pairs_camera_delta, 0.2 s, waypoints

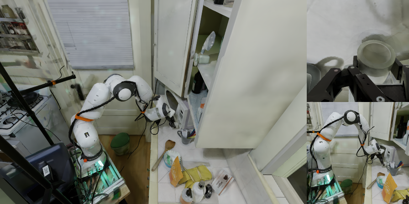R 188 202 1301, 48 69 54, 5 -64 76, 54. Camera 1025, 0 -77 -63

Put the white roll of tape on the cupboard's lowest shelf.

position x=-28 y=-46 z=-43 rotation rx=-0.6 ry=-0.2 rz=+0.4 grip=-40
